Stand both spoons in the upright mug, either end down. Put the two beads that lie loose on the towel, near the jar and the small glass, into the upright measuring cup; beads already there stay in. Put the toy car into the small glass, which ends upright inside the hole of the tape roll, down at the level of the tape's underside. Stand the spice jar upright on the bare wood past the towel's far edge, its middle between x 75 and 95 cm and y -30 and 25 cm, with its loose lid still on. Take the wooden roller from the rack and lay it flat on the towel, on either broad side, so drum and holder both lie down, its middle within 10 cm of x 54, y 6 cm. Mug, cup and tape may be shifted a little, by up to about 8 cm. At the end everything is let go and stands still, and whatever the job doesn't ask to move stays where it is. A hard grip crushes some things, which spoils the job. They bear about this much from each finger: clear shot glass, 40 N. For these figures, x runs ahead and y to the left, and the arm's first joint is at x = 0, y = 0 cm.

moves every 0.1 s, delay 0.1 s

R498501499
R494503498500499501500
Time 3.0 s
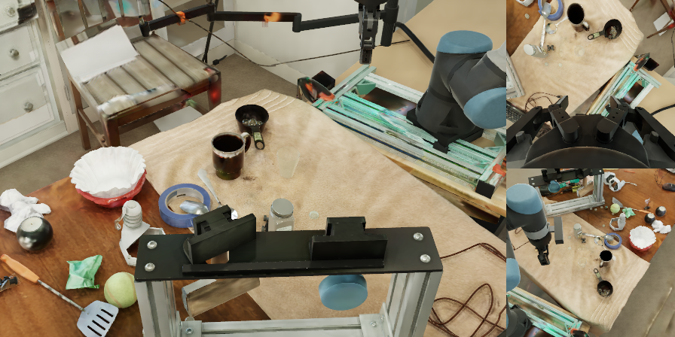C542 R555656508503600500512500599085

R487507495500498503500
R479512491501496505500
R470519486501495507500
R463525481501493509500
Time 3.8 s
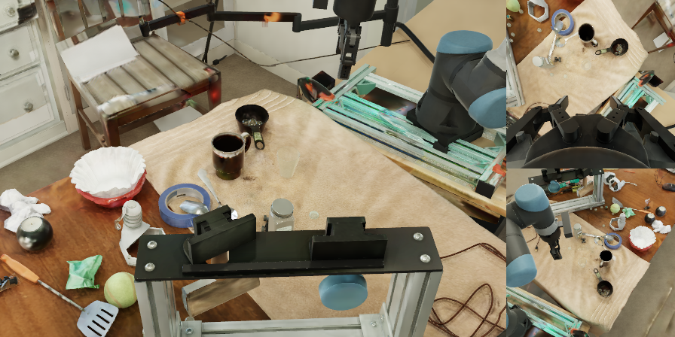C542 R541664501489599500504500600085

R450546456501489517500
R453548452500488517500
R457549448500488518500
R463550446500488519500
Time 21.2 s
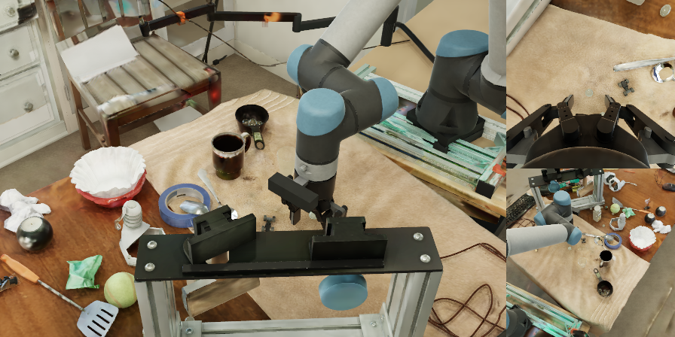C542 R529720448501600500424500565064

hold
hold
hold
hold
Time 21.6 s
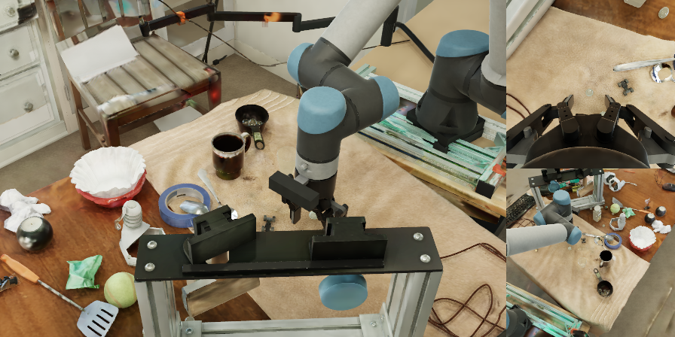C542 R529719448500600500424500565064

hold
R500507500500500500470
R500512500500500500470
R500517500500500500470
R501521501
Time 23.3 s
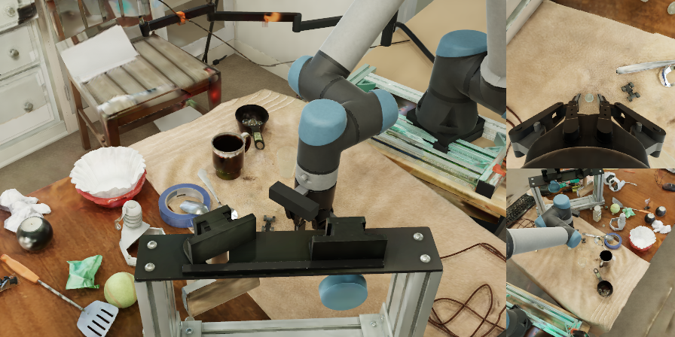C542 R529726447499600499424499565034

R502507502
R501504501500500499478
R501500501500500499484
R501491502500500499484
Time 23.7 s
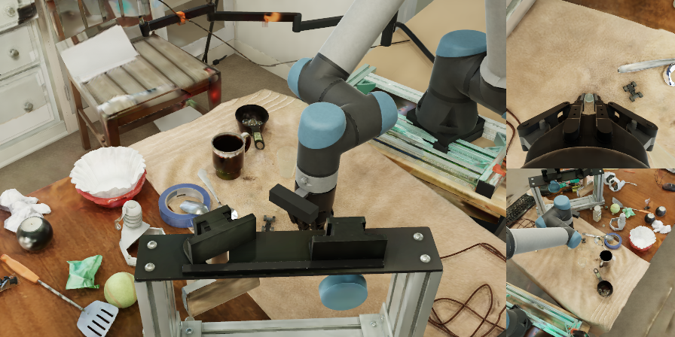C542 R529727448500600500424500565017

R501485502500500499484
R501479502
R501474501
R500476500500500501490
R498478499
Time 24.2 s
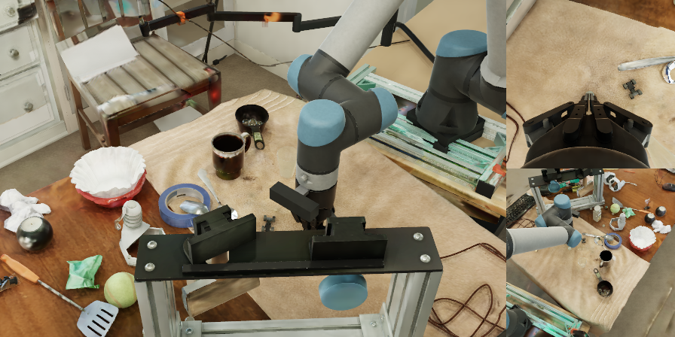C542 R530725448501600501424501565003

R497482499
R497485498
R497487498
R497487498
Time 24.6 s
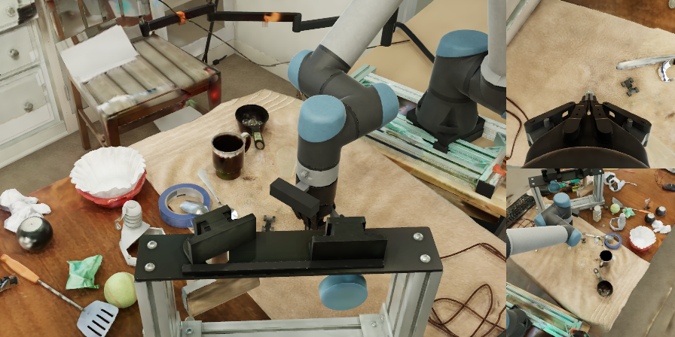C542 R530723449501600501424500565001

R497489498
R498491498
R499495499
R500498499
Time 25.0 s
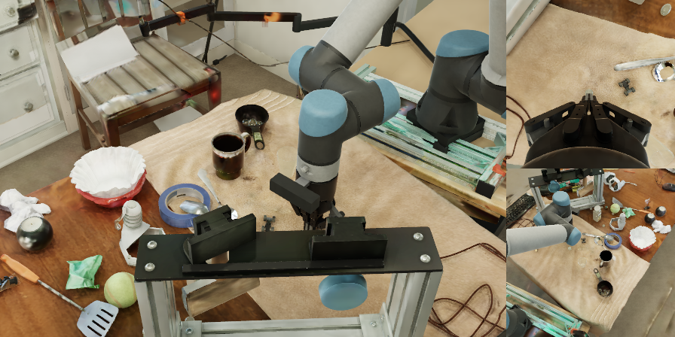C542 R529720448500600500424500565001

hold
R501502500
R501503500
R501503501
R500503501
R500503501
R500503501
R500502501
R500502501
R501503501500500499533
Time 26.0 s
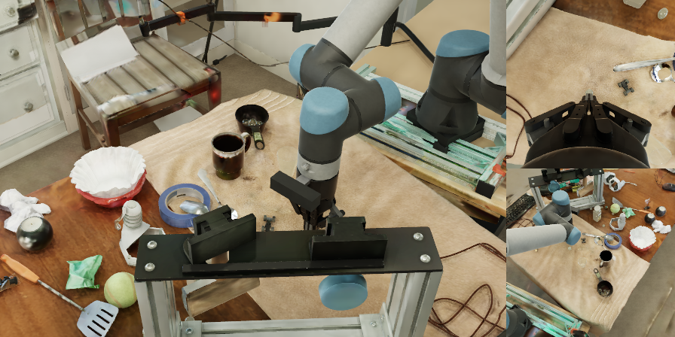C542 R529720448499600500424499565001

R501504501500500499533
R500505501500500499533
R500505501500500499533
R500505500500500499521
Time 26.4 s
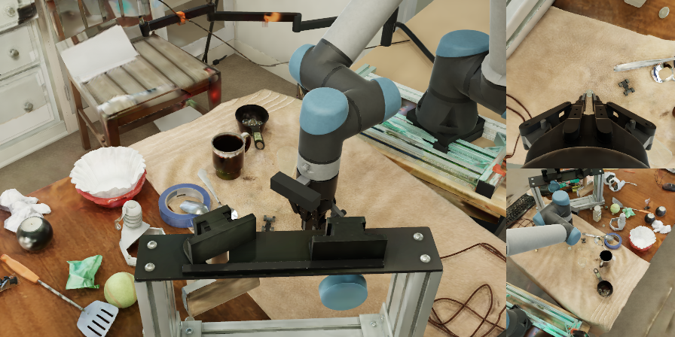C542 R530720448500600500424500565027

R500505500500500500507
R500505500
R500505500
R500504500
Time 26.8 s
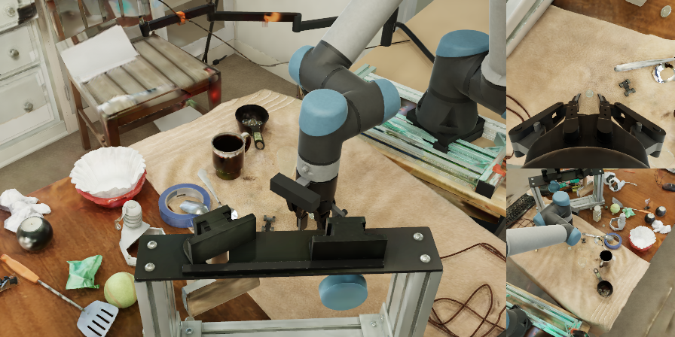C542 R529721448500600500424500565034

R500503501
R500503501
R500502501
hold
hold
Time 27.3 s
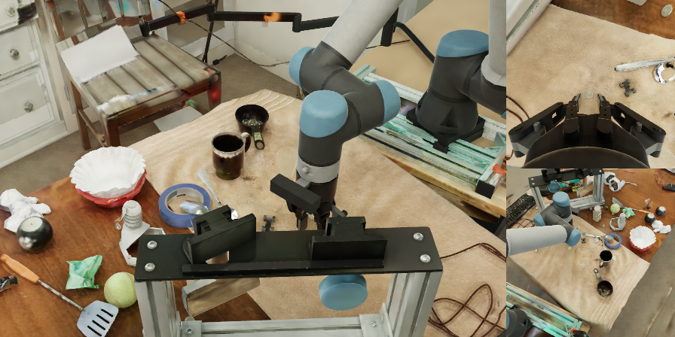C542 R529722448500600500424500565034

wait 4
R500502500
R500504500
R500506500
R500507500
R500508500
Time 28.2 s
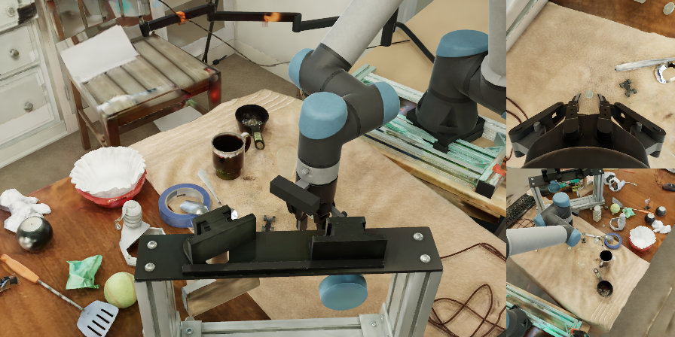C542 R529723448500600500424500565034

R500507500
R501507499
R501506499
R501506499
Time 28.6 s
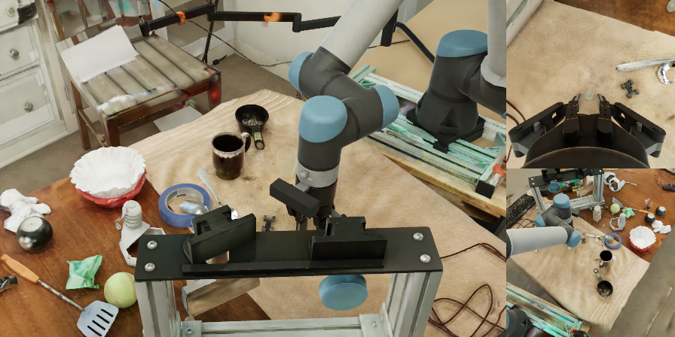C542 R529725448500600500424500565034

R501505499
R501505500
R501504500
R501504499
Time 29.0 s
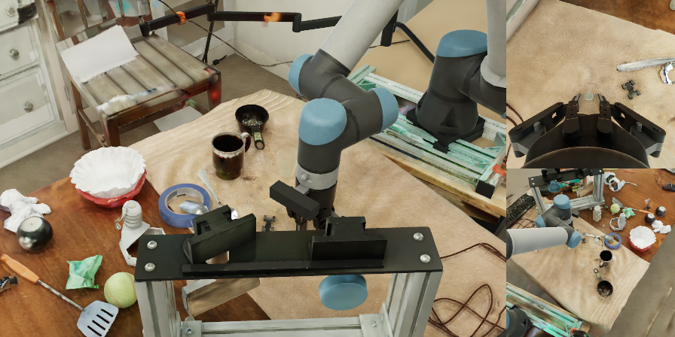C542 R530726448500600500424500565034

R501504499
R500503499
R500503499
R501504499
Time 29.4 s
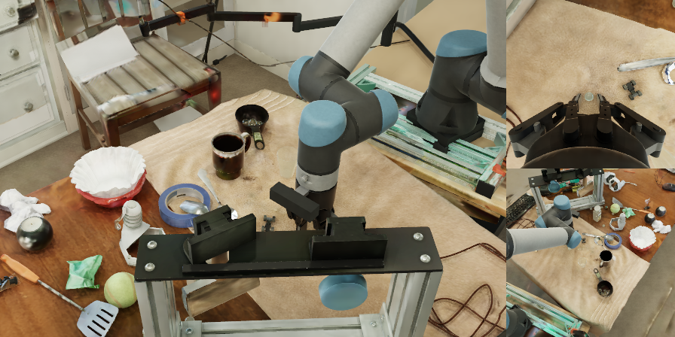C542 R529727448500600500424500565034

R501504499
R501504499
R501503499
R501502499
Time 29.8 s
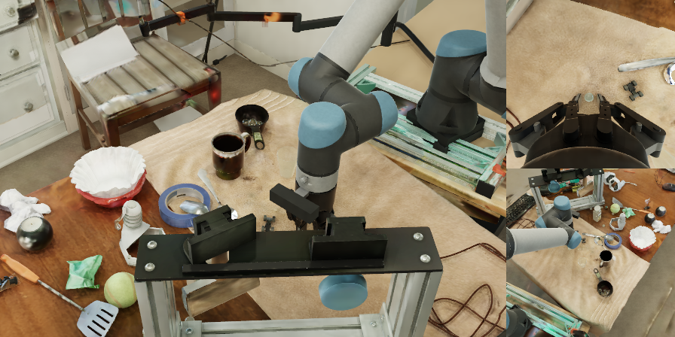C542 R529728448500600500424500565034

hold
hold
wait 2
R501500500500500500466
R500500500500500500466
